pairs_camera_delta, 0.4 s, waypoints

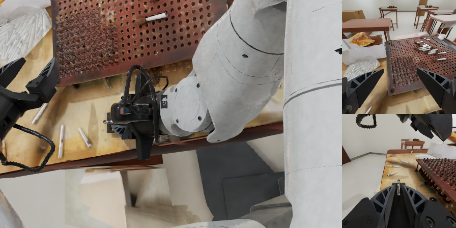R -98 12 804, -65 10 75, -2 -99 11, 17. L -248 -93 780, 36 -75 55, 88 7 -47, 90. Camera 709, -47 -8 -88

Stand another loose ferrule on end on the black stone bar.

R: position x=+9 y=-1 z=-9 grip=+1
